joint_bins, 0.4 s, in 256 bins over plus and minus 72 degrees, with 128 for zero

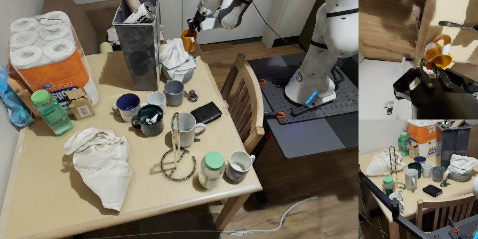R joints -16 19 -33 -137 -22 178 54, 402 -449 96, 17 -42 -89, 97 23 7, 36. Camera 692 619 802, -11 -58 -81, -98 19 -1

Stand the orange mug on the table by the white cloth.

134 115 123 127 121 116 131 117
